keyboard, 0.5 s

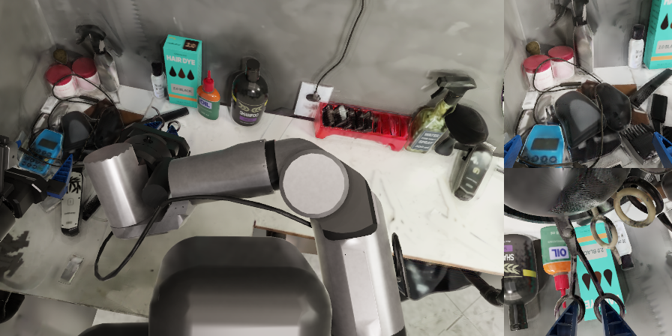R -103 695 485, 8 60 80, -97 -15 21, 18. L -334 737 435, 22 27 94, 97 2 -23, 101. Camera 863, 8 86 50, 100 -10 0

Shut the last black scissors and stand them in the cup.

R> d1 f23 s10 k1 e1 l1 x18
